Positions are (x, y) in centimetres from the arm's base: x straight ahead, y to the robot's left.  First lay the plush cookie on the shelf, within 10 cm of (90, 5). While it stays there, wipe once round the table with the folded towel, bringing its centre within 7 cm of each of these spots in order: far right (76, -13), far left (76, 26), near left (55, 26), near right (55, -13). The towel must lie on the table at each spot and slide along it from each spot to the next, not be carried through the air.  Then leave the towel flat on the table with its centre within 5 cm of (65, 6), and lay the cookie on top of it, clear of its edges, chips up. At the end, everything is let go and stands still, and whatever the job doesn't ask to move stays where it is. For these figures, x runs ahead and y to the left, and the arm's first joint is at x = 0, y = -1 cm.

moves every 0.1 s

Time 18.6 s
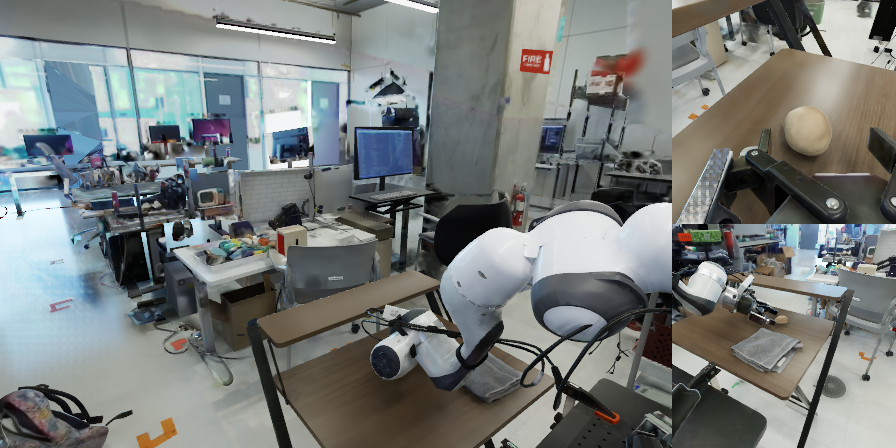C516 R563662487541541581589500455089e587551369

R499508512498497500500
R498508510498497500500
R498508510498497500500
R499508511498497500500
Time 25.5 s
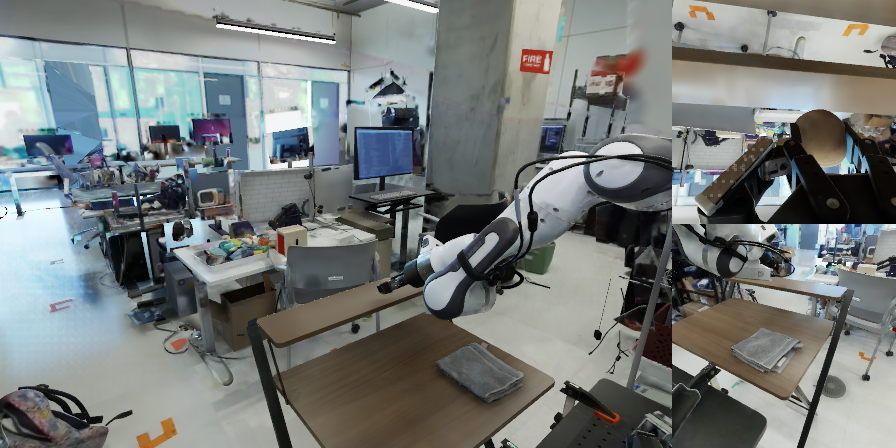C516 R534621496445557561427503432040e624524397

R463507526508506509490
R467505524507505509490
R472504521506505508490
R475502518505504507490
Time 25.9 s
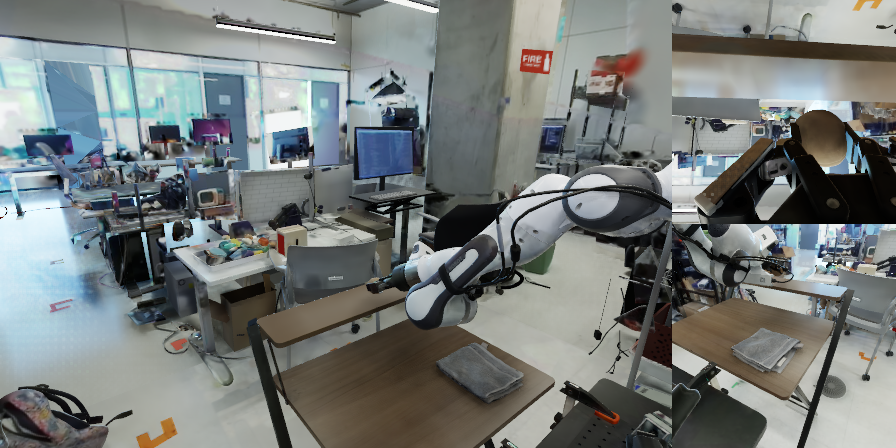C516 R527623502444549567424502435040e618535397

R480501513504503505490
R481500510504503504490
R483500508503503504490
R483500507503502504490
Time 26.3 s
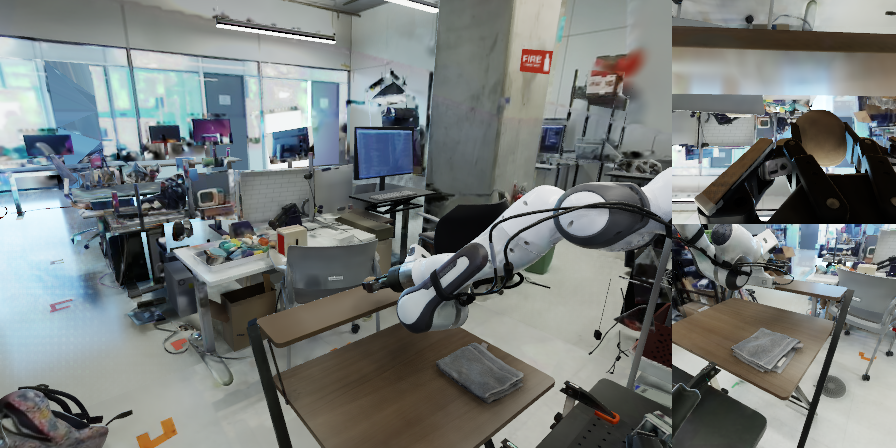C516 R524623505444545570422501437040e615542397

R482500506503502503490
R483501507503502503490
R484500505502502503490
R486500503502501503490
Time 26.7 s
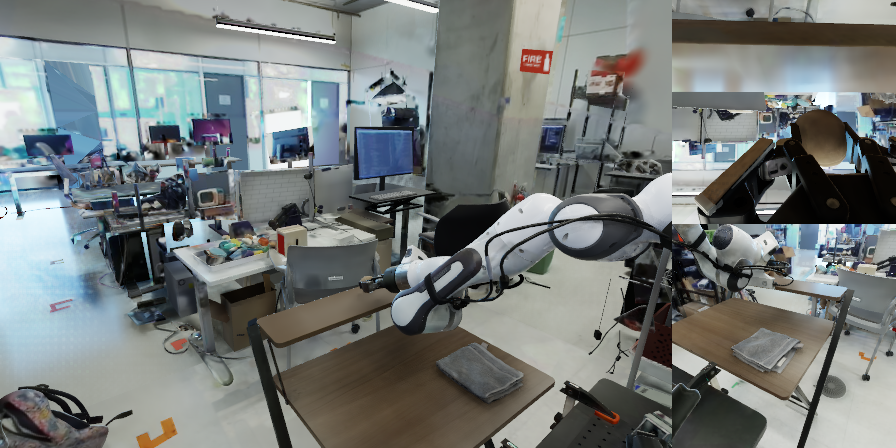C516 R522624507445543571421501438040e613546396

R489500501
R491499500
R491499499
R491499498
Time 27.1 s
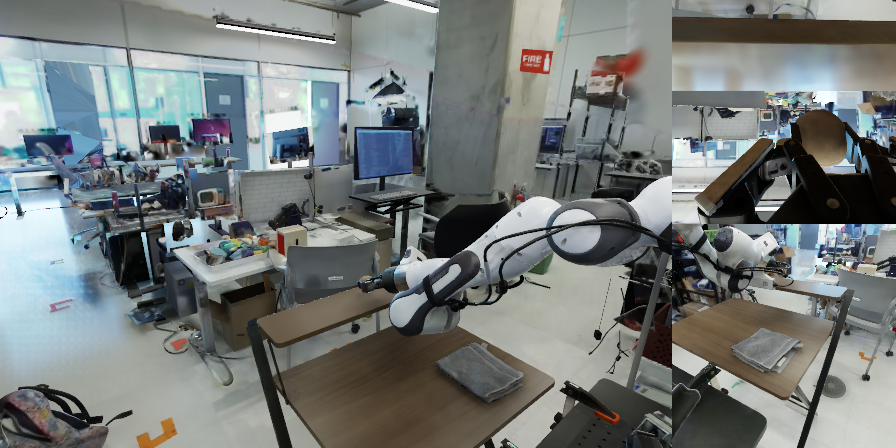C516 R521624508444541572421501439040e613548396

R492499498
R495500498
R498501500
hold
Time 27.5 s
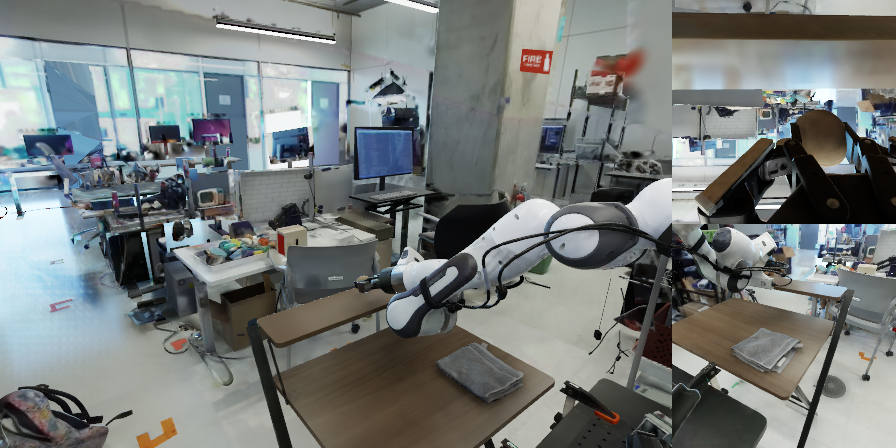C516 R519623507444541572421500439040e611549395

R502501501
hold
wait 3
R499507501
R498513502
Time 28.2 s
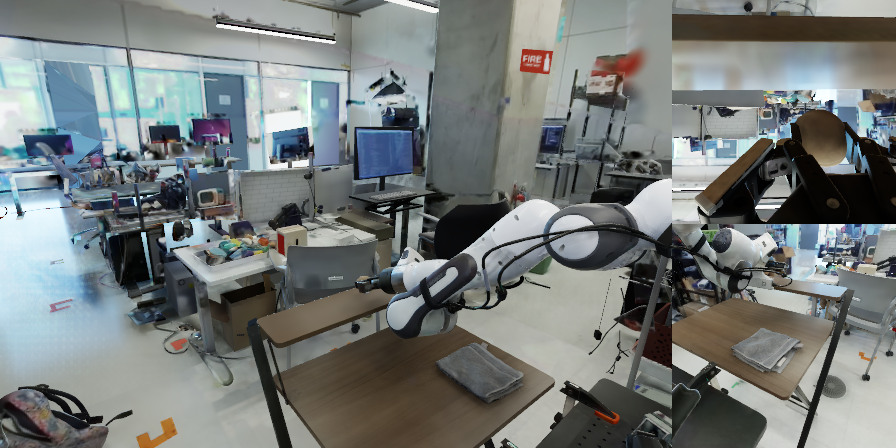C516 R519624507444541572421500439040e611549395

R498512502
R497515502
R496514503
R495513503
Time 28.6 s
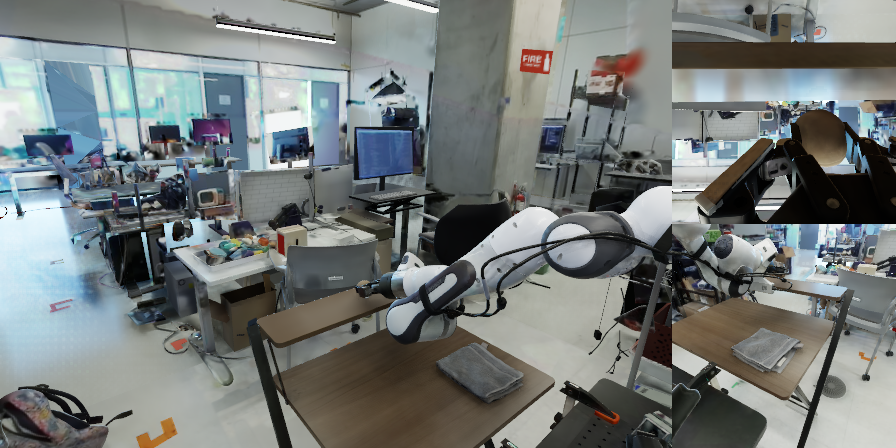C516 R520628508445541573421500439040e611553395

R495512503
R495511503
R495511503
R495511503
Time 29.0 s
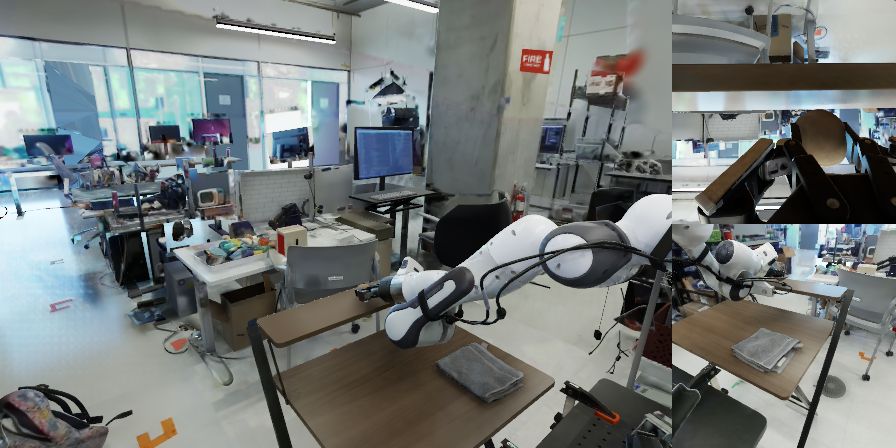C516 R519631508445540573420500440040e611557395

R495509503
R495507503
R495504502
R496502502
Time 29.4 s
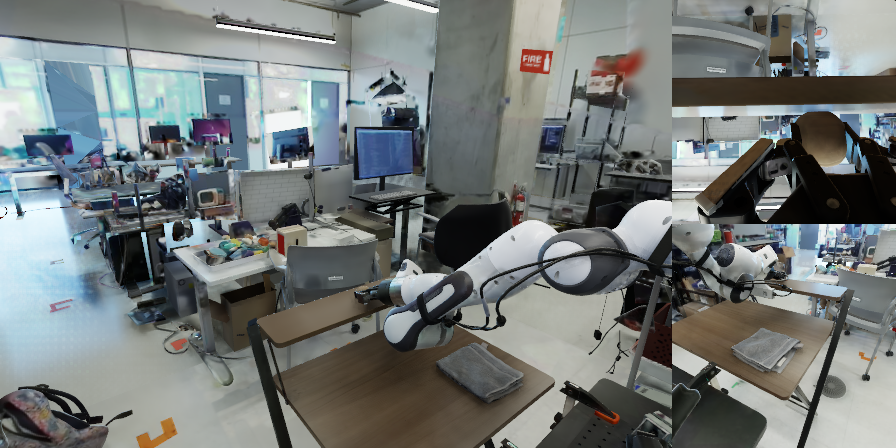C516 R519633509445540573420499440040e610560395

R497502502
R497502501499499498538
R498502501499499498538
R498501500500499499538
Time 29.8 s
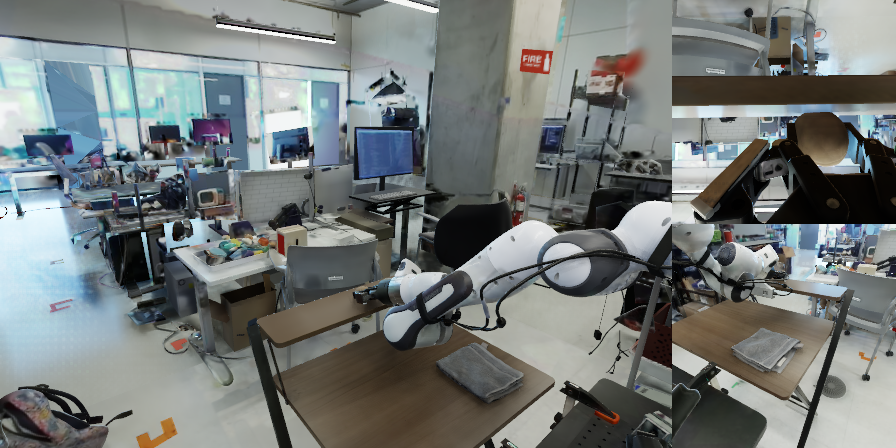C516 R518633509445541572421500439051e610560394

R499501500500499500531
R500501500500499500522
R500501500500500500513
hold
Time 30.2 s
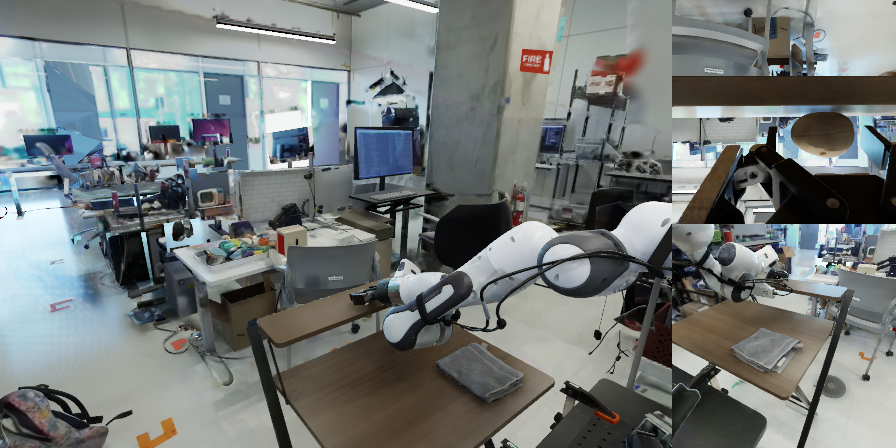C516 R518633509444541572421500439078e610560394

hold
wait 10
R508493491497500497510
R514486482494500495511
R524480472490500492509
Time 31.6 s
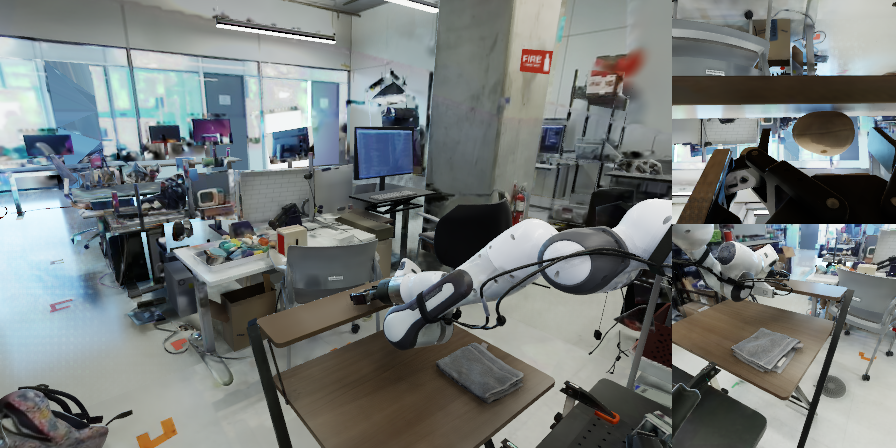C516 R519633508445543572421500439088e610557394

R531474464487500490500
R538472457485500488500
R535480461487499489500
R542488458486500487500
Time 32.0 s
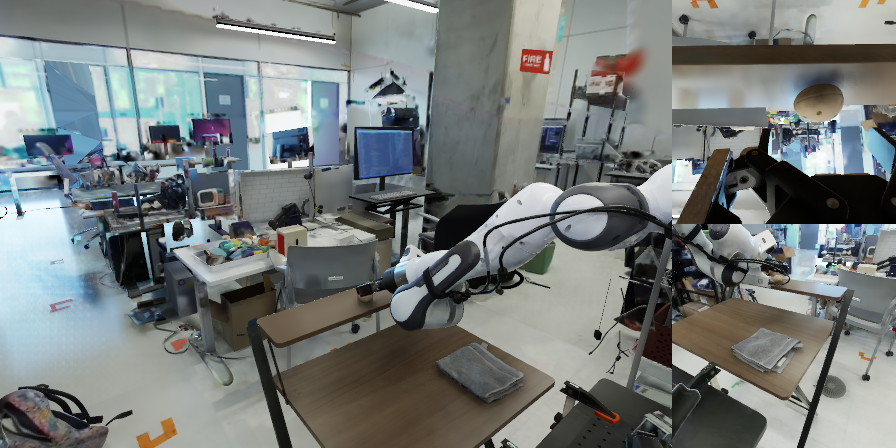C516 R524625503448553568420499440088e612538394

R548497456484500486500
R554502454483501485500
R556502452483501485500
R556501451483501486500
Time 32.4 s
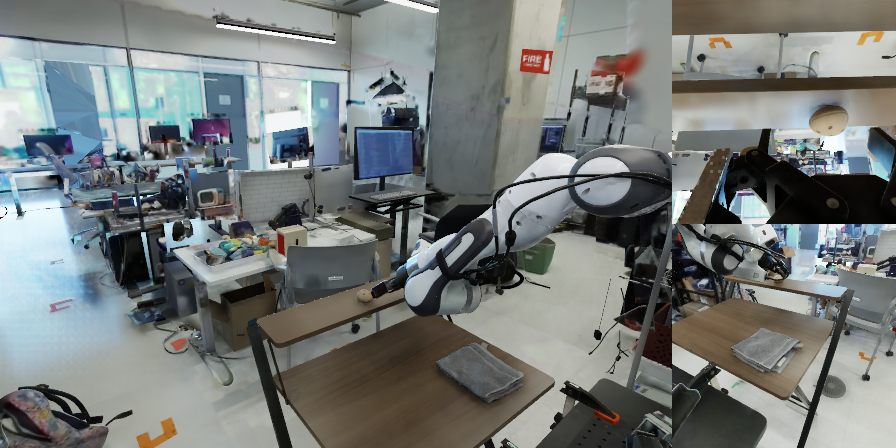C516 R534627497455565561418498442088e614525391

R556501450483501486500
R544499457487500489500
R543501457488500490500
R543505457487500491500
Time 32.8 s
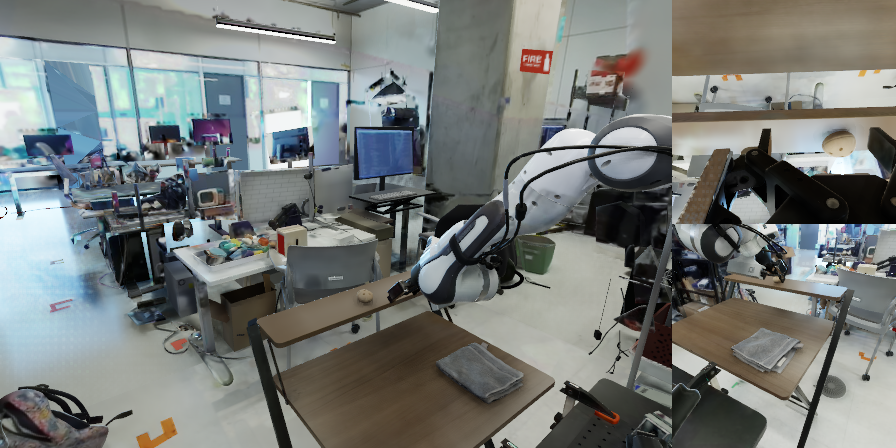C516 R548628490464578552417499444088e618513387

R547509455486500491500
R540507460489499493500
R540507460489499494500
R542509459489499495500
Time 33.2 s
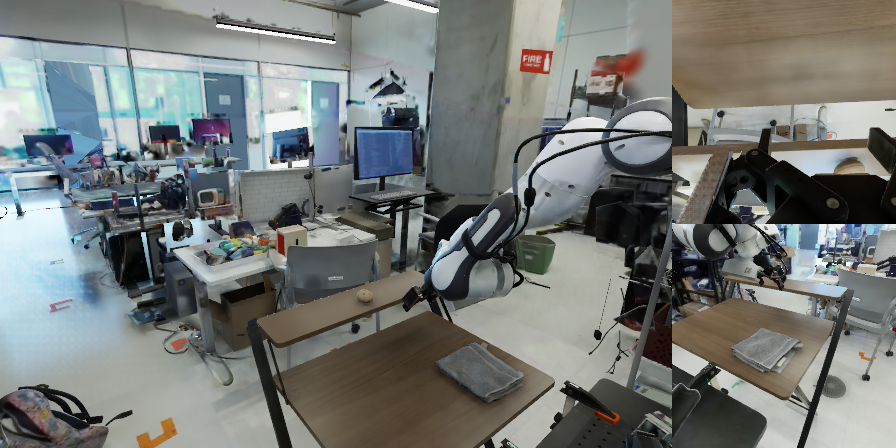C516 R558632483470585544416498446088e621507385

R545511457488499495500
R536508461490498496500
R535507460490497496500
R535508458489496495500
